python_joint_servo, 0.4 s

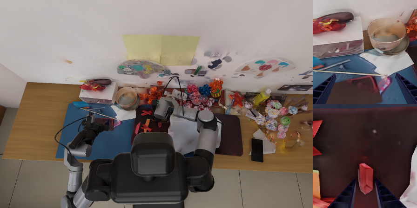R joints -74 -36 75 -88 -75 75 -15, 349 -60 16, 1 5 -100, -12 -99 -6, 34. L joints 24 35 27 -142 55 58 97, 349 325 180, 80 -20 -56, -25 -97 -1, 103. Camera 7 -46 1308, 35 1 -94, -3 -100 -2
right.servo_j([-1.285, -0.631, 1.307, -1.532, -1.307, 1.307, -0.261])
right.gripper.move(0.034)
left.servo_j([0.421, 0.618, 0.477, -2.474, 0.965, 1.018, 1.692])
left.gripper.move(0.103)

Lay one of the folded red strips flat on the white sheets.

right.servo_j([-1.282, -0.628, 1.308, -1.526, -1.305, 1.307, -0.263])
right.gripper.move(0.014)
